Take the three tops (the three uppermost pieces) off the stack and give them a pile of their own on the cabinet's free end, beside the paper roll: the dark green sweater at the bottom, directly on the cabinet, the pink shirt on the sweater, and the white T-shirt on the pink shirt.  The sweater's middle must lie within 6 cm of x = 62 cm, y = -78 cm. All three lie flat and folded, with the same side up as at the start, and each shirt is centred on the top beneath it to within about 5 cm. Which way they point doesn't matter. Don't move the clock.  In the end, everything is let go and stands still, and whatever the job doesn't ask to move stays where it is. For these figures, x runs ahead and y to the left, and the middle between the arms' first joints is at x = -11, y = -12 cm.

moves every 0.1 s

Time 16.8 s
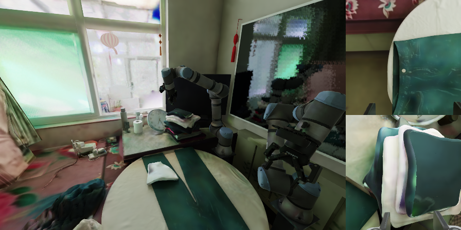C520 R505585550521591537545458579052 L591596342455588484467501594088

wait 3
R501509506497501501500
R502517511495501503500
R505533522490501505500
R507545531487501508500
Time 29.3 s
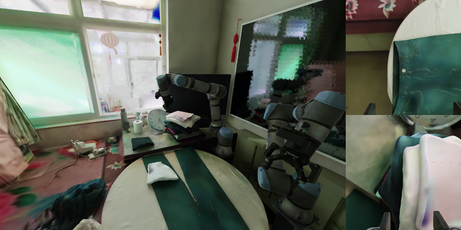C520 R497597548522591536547458578052 L591596342455588484467501594088

R525483509501510500500
R513490505500505500500
R506495503
R503497502
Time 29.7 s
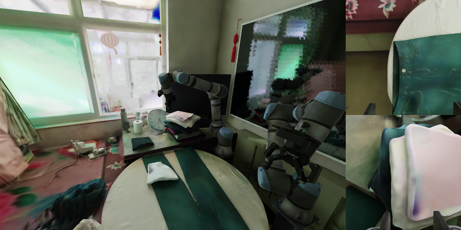C520 R501594549525591535552458574052 L591596342455588484467501594088

R501498501
hold
hold
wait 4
R502509505498500502500
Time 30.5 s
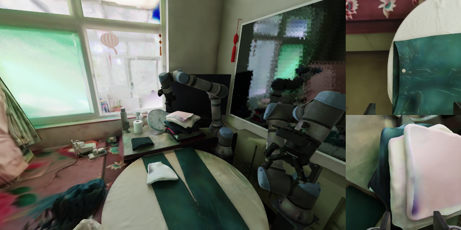C520 R501593550524591534552458574052 L591596342455588484467501594088

R504517511496500503500
R508533522492501506500
R511546530488501509500
R513556537485501511500
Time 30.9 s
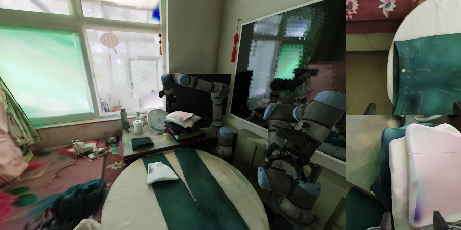C520 R503600554520594529554465576052 L591596342455588484467501594088

R515562540483501512500
R514562536486501510500
R512560530489500508500
R509552521493500505500
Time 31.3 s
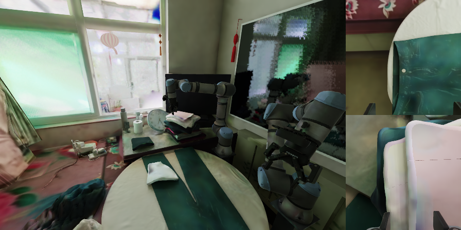C520 R506614563512598517557479579052 L591596342455588484467501594088

R507545514496500503500
R505536508
R503528504
R502519502500500500460
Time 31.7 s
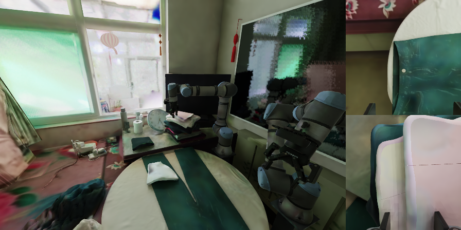C520 R507623565510598514558482580052 L591596342455588484467501594088

R502512501500500500460
R501507501500500500460
R501504501
R501502501500500500460
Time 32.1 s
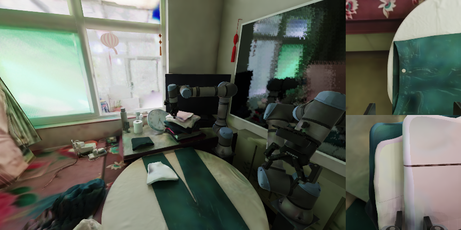C520 R507625565510598514558483580018 L591596342455588484467501594088

R501502500500500500476
R501502500500500499488
R501502500500500499488
R501501500500500499492
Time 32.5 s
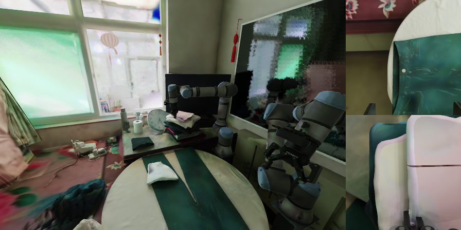C520 R507625565510598514558483580009 L591596342455588484467501594088

R501501500500500499492
R500501500500500500492
hold
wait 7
R501488502501500499492
